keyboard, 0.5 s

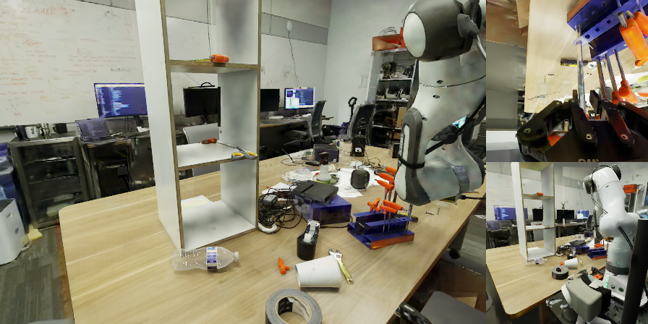R 606 336 808, 36 70 61, -86 0 51, 21. Camera 536, 0 28 96, 100 0 0

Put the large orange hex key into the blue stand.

> a1 f2
